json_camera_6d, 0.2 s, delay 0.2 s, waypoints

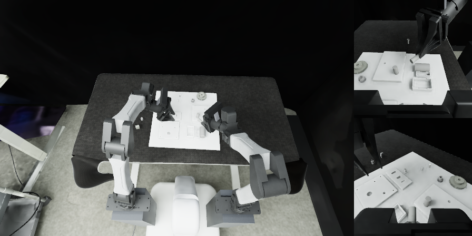R 139 27 1002, -59 -30 74, 73 -58 35, 12. L -22 -5 997, 89 26 38, -2 85 -53, 35. Camera 969, -1 -52 -85
{"right": {"position": [0.139, 0.027, 1.002], "rotation": [-0.327, -0.755, -0.569, 0.735, -0.582, 0.349], "gripper": 0.012}, "left": {"position": [-0.022, -0.005, 0.997], "rotation": [0.463, -0.458, -0.759, -0.020, 0.850, -0.526], "gripper": 0.035}}

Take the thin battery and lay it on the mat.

{"right": {"position": [0.096, 0.023, 1.010], "rotation": [-0.434, -0.628, -0.646, 0.436, -0.774, 0.460], "gripper": 0.000}, "left": {"position": [-0.022, -0.006, 0.997], "rotation": [0.465, -0.459, -0.757, -0.023, 0.849, -0.528], "gripper": 0.035}}
